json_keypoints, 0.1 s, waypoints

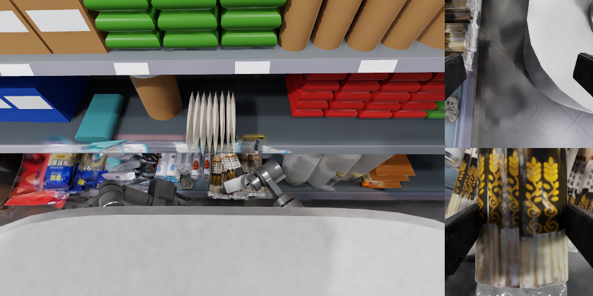R 438 -47 207, 39 11 -91, 33 -94 3, 68. L 276 170 276, 0 -58 -82, -100 0 0, 94. Base. Camera 62 -1 1122, 52 3 -86, 2 -100 -3
{"right": {"points": [391.3, -59.6, 316.1, 424.2, -5.2, 205.4, 452.8, -87.9, 207.8]}, "left": {"points": [276.0, 239.3, 373.8, 219.2, 170.3, 275.5, 333.2, 170.1, 275.9]}, "base": [0.0, 0.0, 0.000]}

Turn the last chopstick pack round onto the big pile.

{"right": {"points": [392.6, -59.1, 306.6, 436.7, -20.1, 196.8, 447.9, -86.3, 198.4]}, "left": {"points": [276.1, 239.8, 373.5, 219.5, 170.4, 275.3, 333.5, 171.1, 275.3]}, "base": [-0.1, 0.1, 0.000]}
